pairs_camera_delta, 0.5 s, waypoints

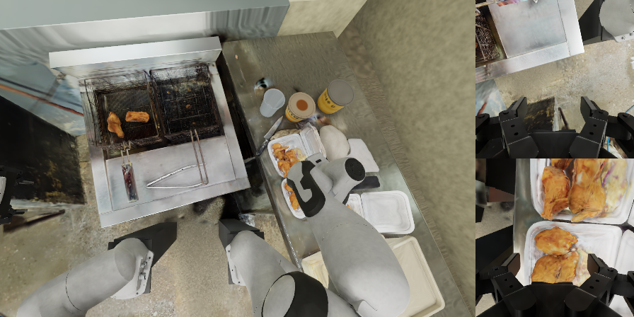R 280 104 883, -16 23 96, 90 -37 23, 85. L -587 103 552, -15 23 96, 1 97 -23, 66. Camera 965, 15 -23 -96

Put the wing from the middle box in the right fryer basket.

R: position x=+0 y=+0 z=+0 grip=+1 | L: position x=-1 y=-2 z=-6 rotation rx=-0.3 ry=+0.2 rz=+0.0 grip=+1
